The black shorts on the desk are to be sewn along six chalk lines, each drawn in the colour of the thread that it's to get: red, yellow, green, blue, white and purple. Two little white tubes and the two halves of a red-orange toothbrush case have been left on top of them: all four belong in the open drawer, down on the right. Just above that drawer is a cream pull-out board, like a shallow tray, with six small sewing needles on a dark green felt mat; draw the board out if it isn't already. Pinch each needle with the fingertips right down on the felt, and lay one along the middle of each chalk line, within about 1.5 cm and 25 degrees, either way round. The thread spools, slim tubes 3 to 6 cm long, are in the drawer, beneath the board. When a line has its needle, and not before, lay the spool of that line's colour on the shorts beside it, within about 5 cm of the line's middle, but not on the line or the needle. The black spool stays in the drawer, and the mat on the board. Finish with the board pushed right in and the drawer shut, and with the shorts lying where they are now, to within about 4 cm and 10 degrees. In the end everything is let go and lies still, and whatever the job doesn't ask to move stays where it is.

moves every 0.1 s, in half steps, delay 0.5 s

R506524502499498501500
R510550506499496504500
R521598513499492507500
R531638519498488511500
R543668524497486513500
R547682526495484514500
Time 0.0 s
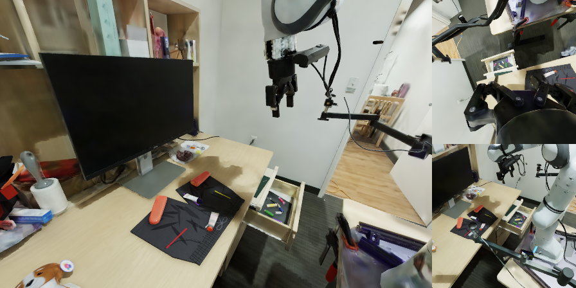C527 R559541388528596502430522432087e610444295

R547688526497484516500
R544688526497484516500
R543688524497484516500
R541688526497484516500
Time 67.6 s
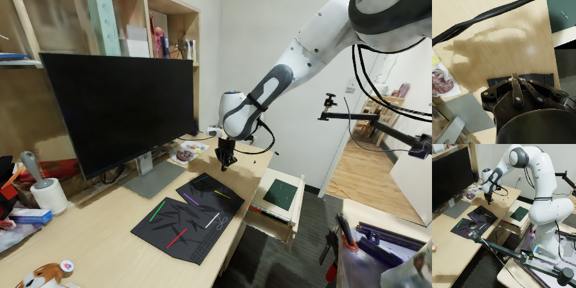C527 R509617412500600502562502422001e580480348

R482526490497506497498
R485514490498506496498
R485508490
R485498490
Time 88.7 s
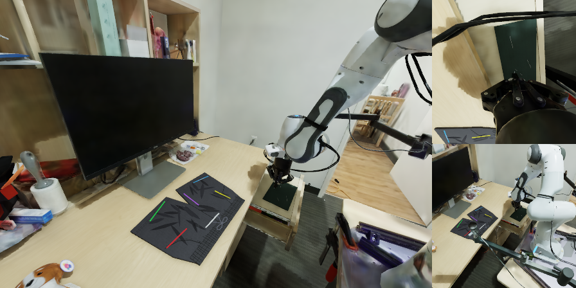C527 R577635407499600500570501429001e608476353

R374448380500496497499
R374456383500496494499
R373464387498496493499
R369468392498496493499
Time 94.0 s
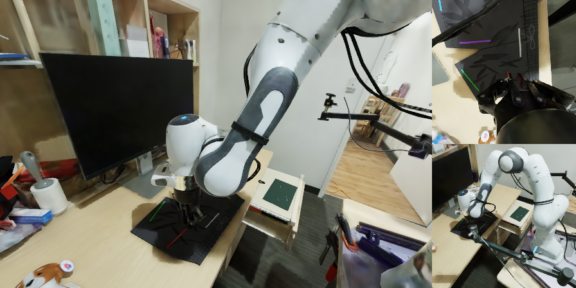C527 R487620343502600501567499426020e564471327

R659490574502596504500
R655498579503602503500
R651506580503608503500
R644522585504608504500
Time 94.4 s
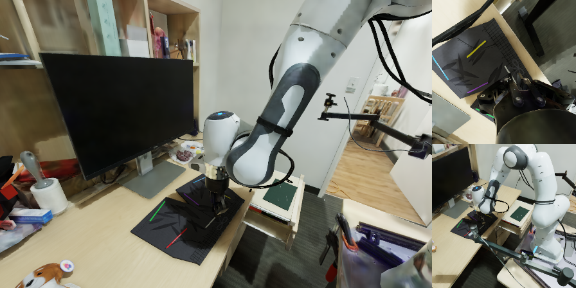C527 R510621356504600500529499404020e572465328

R638534588503606505500
R632552593503604505500
R626568596503602505500
R613586598503600505500
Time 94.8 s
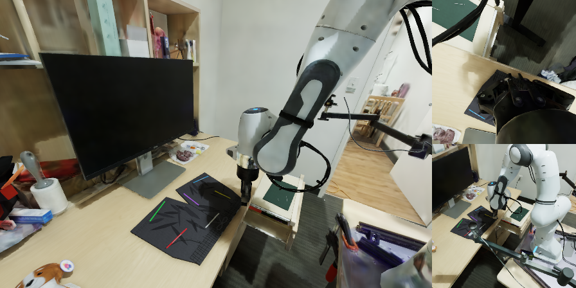C527 R536620369504600499478500402020e581461329

R604598600503600505500
R588602600503594505500
R578604596503588503500
R556590579503568503500
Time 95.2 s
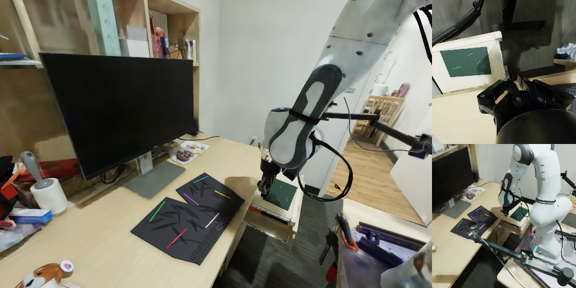C527 R562624383503600499426502433020e587463335

R538576566503552503500
R514554545502532504500
R500538530502518504500
R493528520502508504500
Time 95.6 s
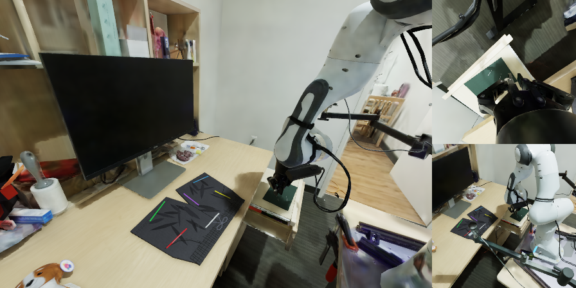C527 R578633394502600499404501471020e591469344

R490522515
R489520512
R491522510
R491520508
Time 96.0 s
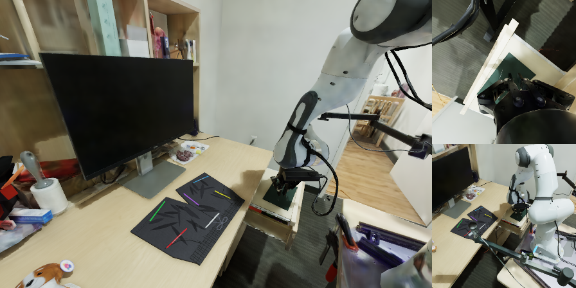C527 R585640401502600499400502497020e592476351

R495516506
R497510503
R500504503
hold
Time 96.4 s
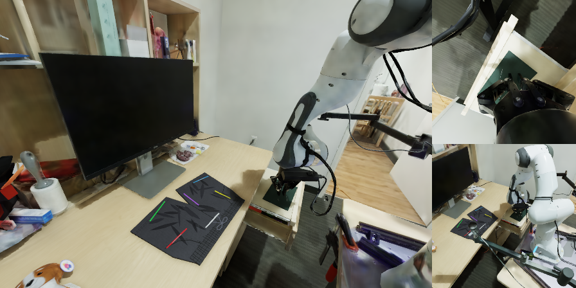C527 R585641403501600500400501499020e592478352

R500496500
R501494499
R500494497
R500494497
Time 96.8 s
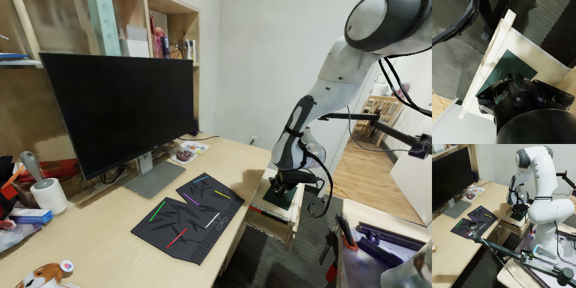C527 R584644403500600500400500500020e593480354

R500494497
R500494497
R500494497
R500494497
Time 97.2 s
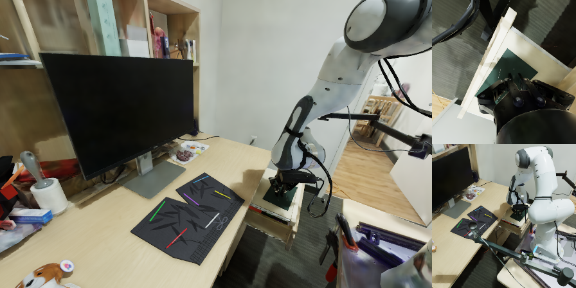C527 R584644404500600500400500500020e593480354

R500510497
R497524497499496499500
R498530496
R499534499
R499536501
R498534506
R499530507
R499524507
R499520507
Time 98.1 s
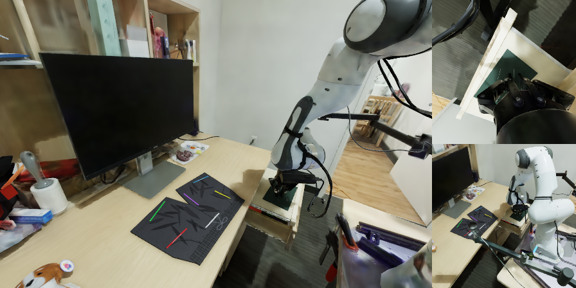C527 R584645403500600500400500498020e593481354

R499518507
R499516507
R499516507
R499516504
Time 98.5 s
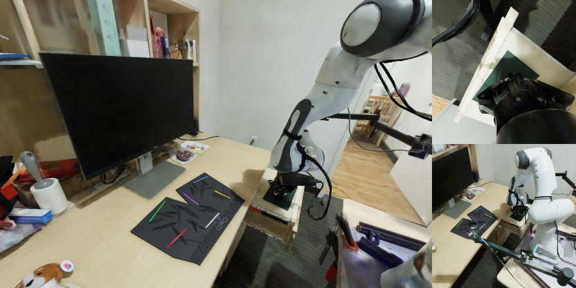C527 R584647403500600499400500498020e592483356

R499512504
R500508503501500499479
R500508503501500499479
R500510500500500500483
R500510497499500499493
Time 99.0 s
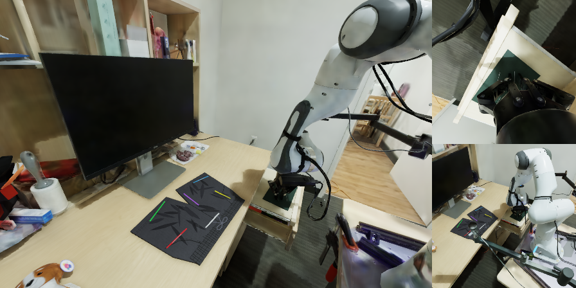C527 R584648403500600499400500498020e592483356

R498484496
R497458495
R472426478499502499500
R448394459497506500499
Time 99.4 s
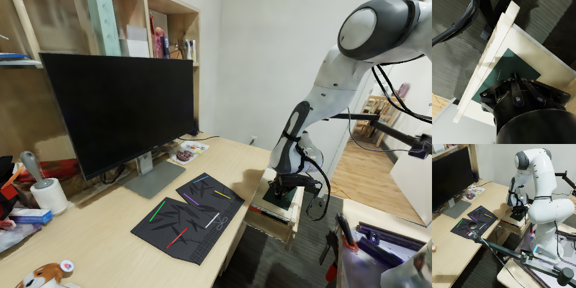C527 R584648404500600500400500498001e592484356

R414372431494510498499
R391360409493514499499
R372364397493516496499
R365374393493516496499
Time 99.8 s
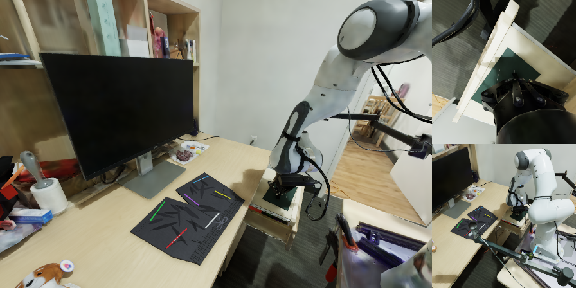C527 R583647405500600501400500497001e591482354

R361394398494520498499
R360410405494522498499
R358432416496522499499
R355448428497522497499
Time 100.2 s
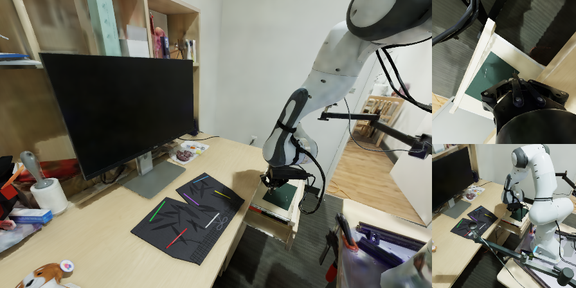C527 R566634399499600500400499499001e584473345

R349460441497522497499
R343468451498522496499
R340476457497520495499
R338484463498518493499
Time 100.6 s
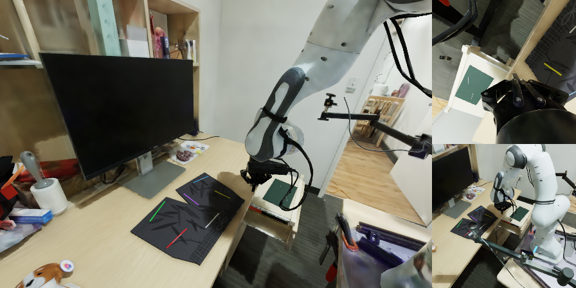C527 R540622386499600500400499505001e575465331

R338490466498518493499
R337494470501518493499
R335494471501518493499
R334494473502518491499
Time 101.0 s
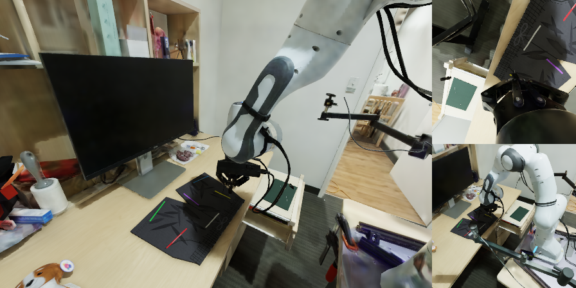C527 R517618377498600499401498512001e569465323

R339494477502518491499
R344494479502518491499
R372512488502516491499
R395530495502512491499
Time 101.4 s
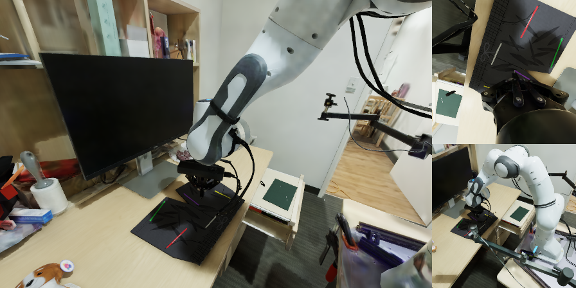C527 R487616369497600499402497519001e558472318

R438544506504510493499
R468548515504508493499
R491540516504506493499
R501528514504506493499
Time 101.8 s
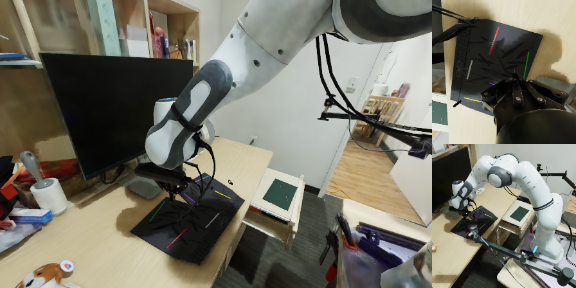C527 R462616362497600498403497525001e548482316

R502516513502506494499
R503512511502506494499
R503502511502506494499
R506494511503506497499
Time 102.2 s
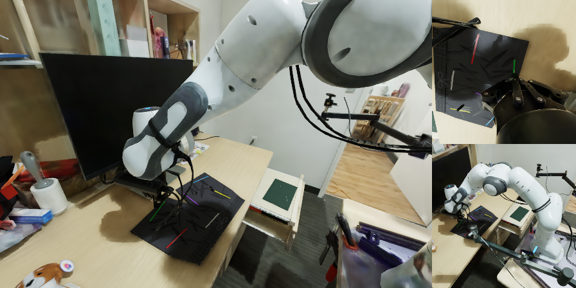C527 R454624361498600499404498526001e542492316

R506488511503506497499
R509486511503506497499
R508486509503506497499
R508486509503506497499
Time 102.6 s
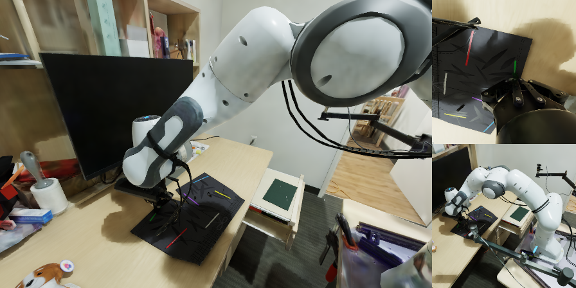C527 R453630362499600499404499526001e541497316

R509486508501504496499
R507488504
R507490501
R505490497
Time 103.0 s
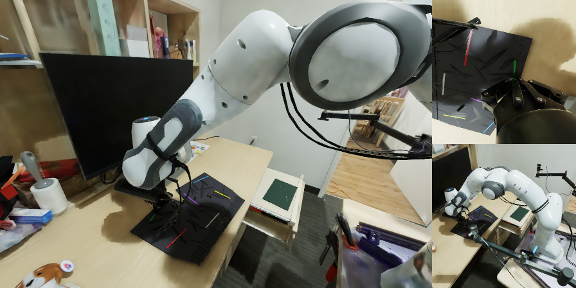C527 R453630362499600499404499527001e540497316

R505492497
R504494496
R503496497
R503498497
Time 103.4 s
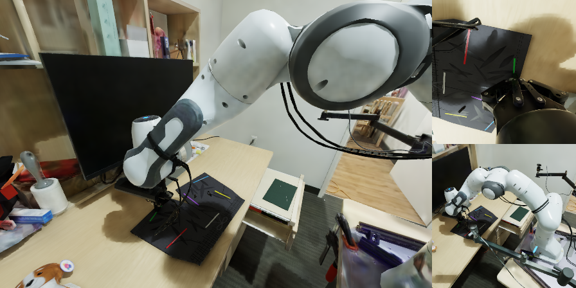C527 R454629363499600500404499529001e540497316

hold
hold
hold
hold
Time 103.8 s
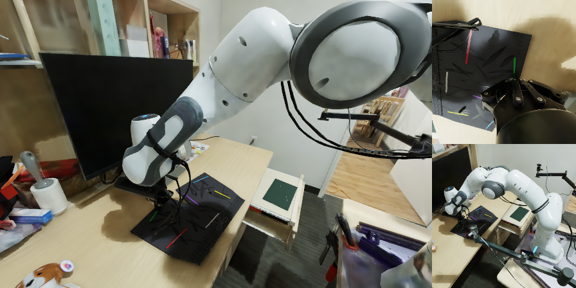C527 R454628363500600500404500529001e541497317

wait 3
R501502499500500500520
R501500499500500500520
R506478500501500501517
R511454502501500501508
R545446510
R576446520
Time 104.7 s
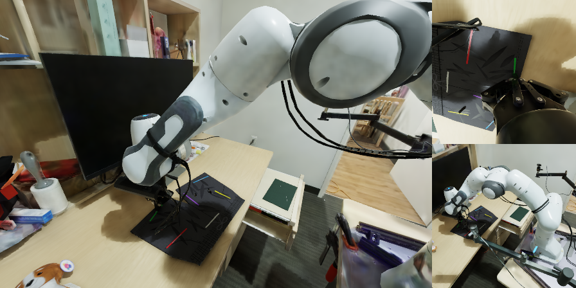C527 R454628363501600500404501529002e541497316

R627462532
R660476540
R683488544501494501500
R692490542500494503500
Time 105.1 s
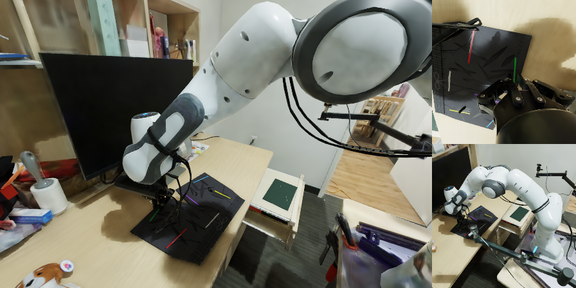C527 R455625363501600500404501529020e542493317

R691488541500494503500
R688484538502494504500
R682482539502496504500
R679482539503496505500
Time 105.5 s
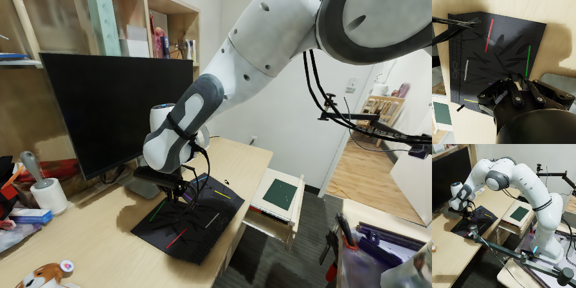C527 R474621369502600500405502530020e549482318

R677482542503496505500
R677484545503496505500
R676488549503496505500
R673492552503498505500
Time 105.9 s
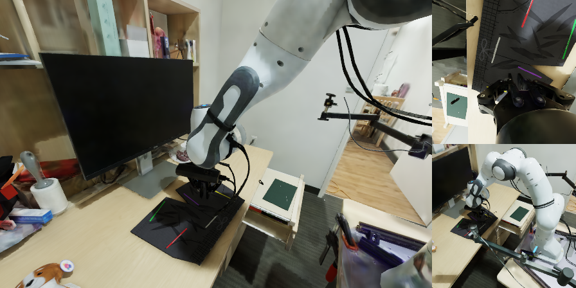C527 R503621376503600499404503529020e560472322

R669504557503498505500
R666516560503498505500
R661532563503498505500
R654546565505498507500
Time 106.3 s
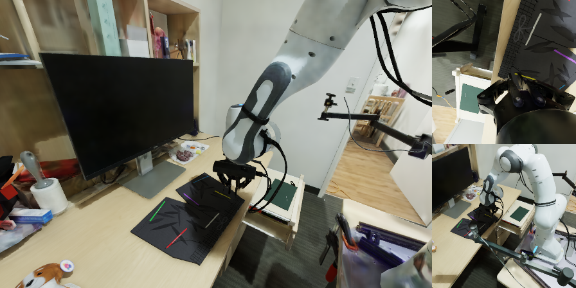C527 R531621381503600499404503527020e571466326

R647566569505496507500
R642584572504496504500
R629596572504498504500
R615602573
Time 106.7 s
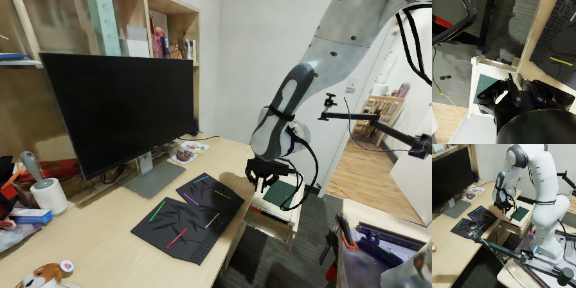C527 R555623387503600498404504527020e580463331

R583590569504498504500
R560576564504498504500
R530552553506498502500
R508534545506498502500
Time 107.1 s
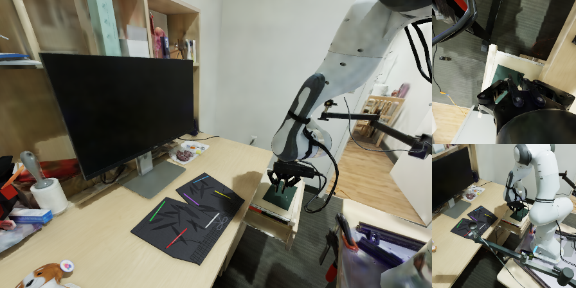C527 R580629393502600498403502526020e590467341

R498520538506496502500
R496514534506496502500
R501512533506498500500
R503514532
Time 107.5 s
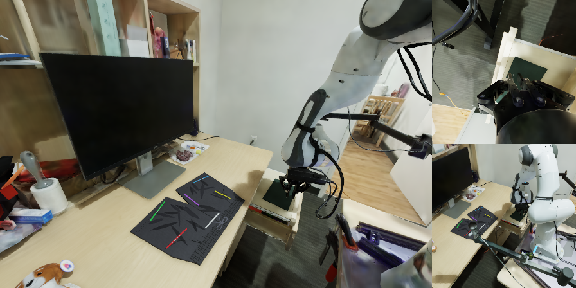C527 R594640398501600497403502526020e597474351

R506514527
R507512519
R508508509
R506504505
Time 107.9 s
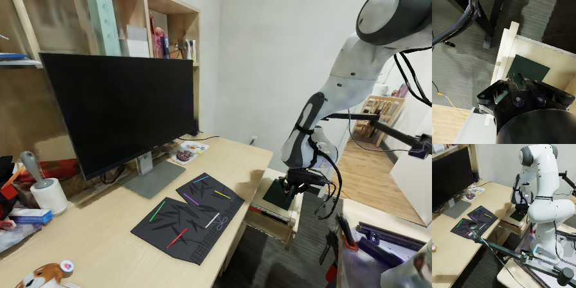C527 R594642399500600498403501525020e598477353

hold
R500496497
R498496496
R498496496
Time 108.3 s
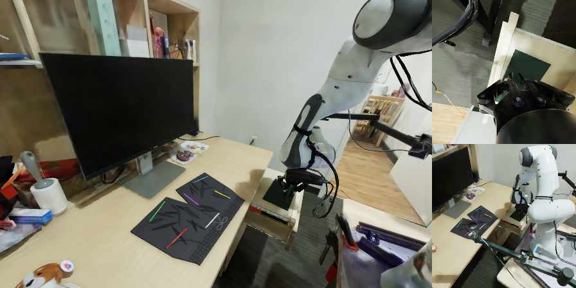C527 R594643403500600500403500524020e598479354

R498496496
R498496496
R498496496
R500496497
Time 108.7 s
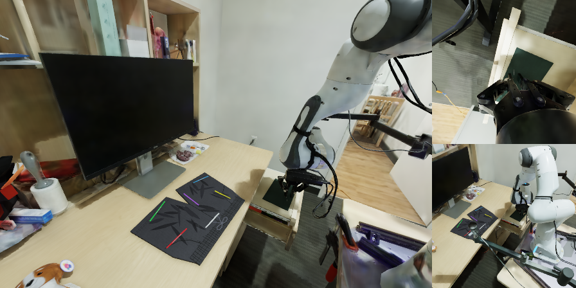C527 R595644404500600500403500525020e598480355

R500496497
R501496496
R501496496
R501496496
R500496497
R500494497
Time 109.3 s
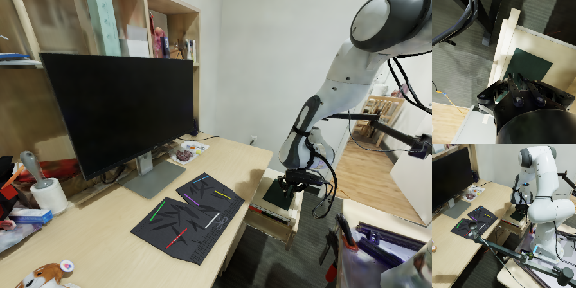C527 R595644403501600500403501524020e597479355

R500496500
hold
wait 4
R499516499
R499530499
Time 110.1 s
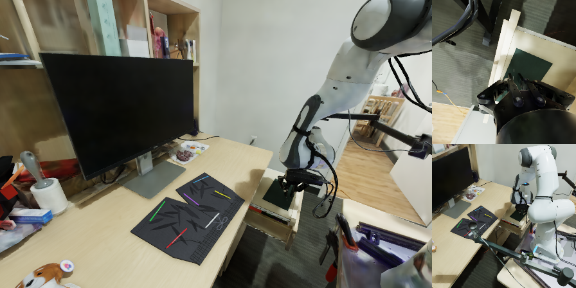C527 R595643403501600500403501525020e597479355

R497534500
R497538503
R496538504
R495536509
R494532513
R492526515
R492522515
R492520515
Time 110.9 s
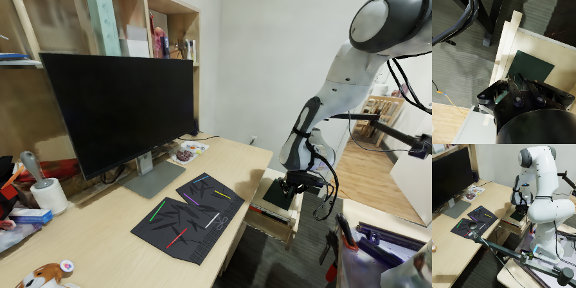C527 R595646402501600499403501525020e597480355

R491520513
R492520512
R494518510
R493514507
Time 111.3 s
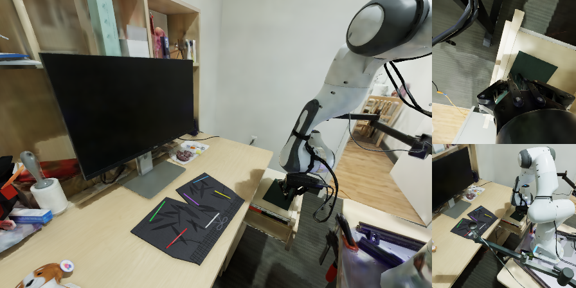C527 R596647401501600499403502525020e597482356

R496508504500500503479
R497510503500500503479
R500510500500500503482
R505510497499500501492
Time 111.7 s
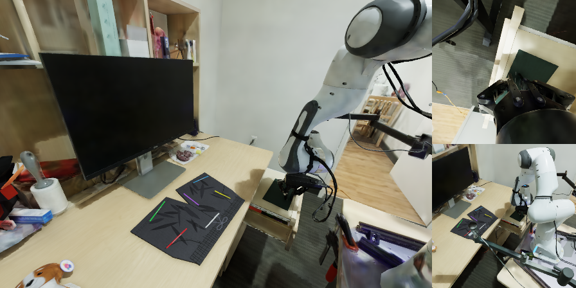C527 R595648402501600500403501524020e597483357

R507484493
R505460494
R497444489499496499500
R486428485499492499499
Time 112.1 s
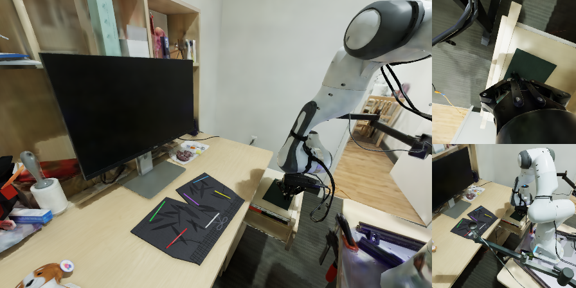C527 R594648404500600500403500524004e597483357

R462412474497480497499
R440404460497470497499
R406392443496458496499
R386382433496450496499
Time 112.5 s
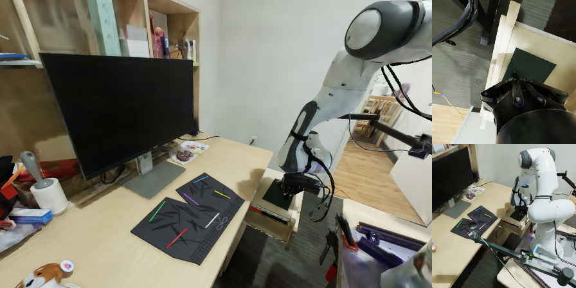C527 R594648404500600501403499525001e598483357

R370382427494446495499
R362382426495446493499
R360394429497446495499
R360406432498446493499
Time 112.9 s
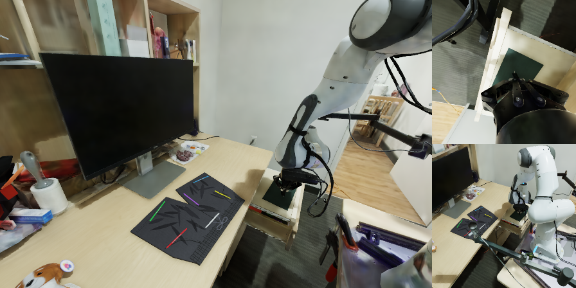C527 R585640404499600502401498515001e594477352

R360424437498448493499
R354436445500448494499
R347450455498452496499
R342460461500454494499
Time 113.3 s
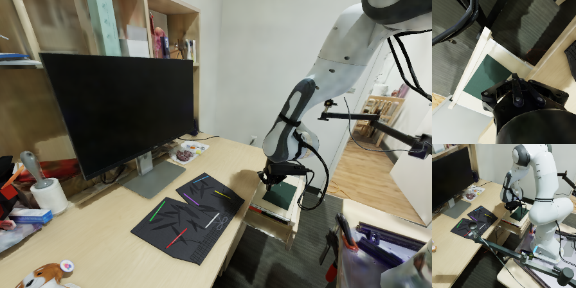C527 R560628396498600500401498488001e586469341

R342468467500456494499
R340476470500458494499
R340484473501458493499
R341486477501458493499
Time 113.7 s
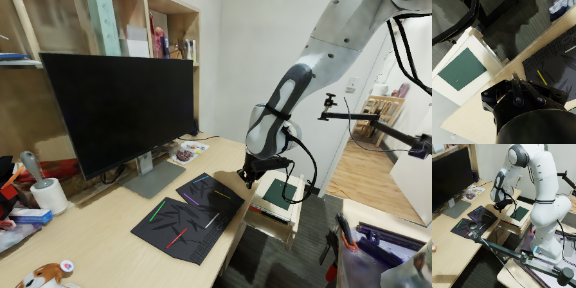C527 R538621389498600500407498464001e579465334

R364492484501458493499
R386494490502458494499
R415514497502468494499
R432530501504480493499
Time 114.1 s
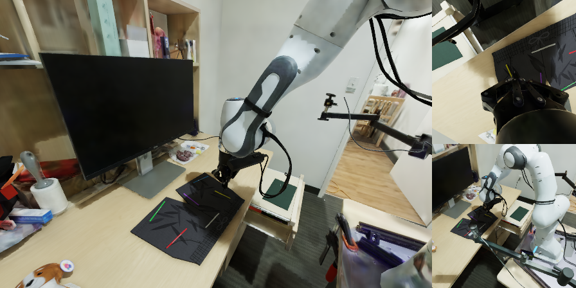C527 R509617382497600499418497443001e571468330

R461540505502488491499
R479542505502492491499
R496534507502494491499
R505524510504496493499
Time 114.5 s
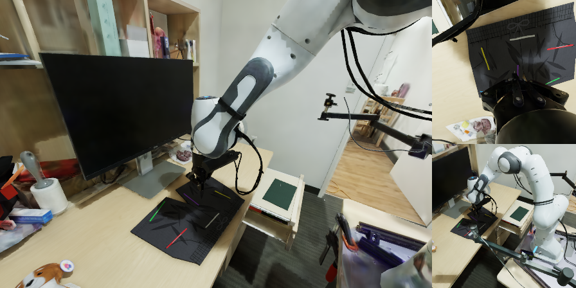C527 R490617378497600499429497430001e564474331

R506516511505496494499
R506510511505496494499
R506502511507496495499
R506494511507496495499
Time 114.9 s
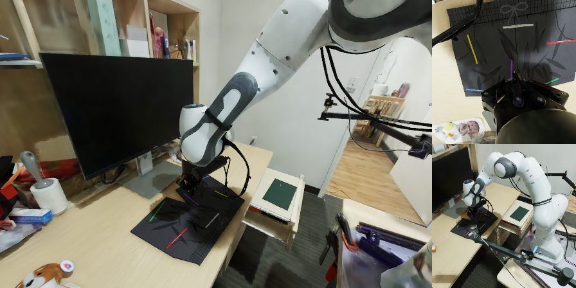C527 R482624377497600498432497426001e559481333

R506488511507496495499
R508486509507496495499
R508486509507496495499
R509486511507496495499
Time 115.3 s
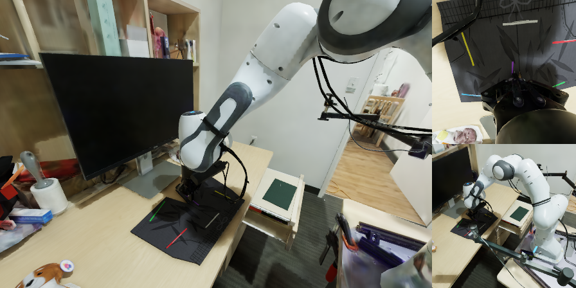C527 R482629377498600497432496426001e557485334

R509486508507496495499
R507486504505498497499
R506486500
R505488497
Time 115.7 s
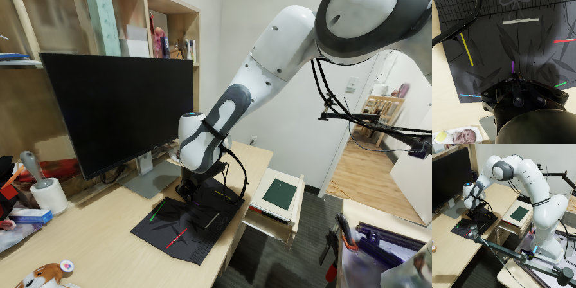C527 R482630378498600497433497426001e557486335

R507490495
R510494495
R511498494
R510500495
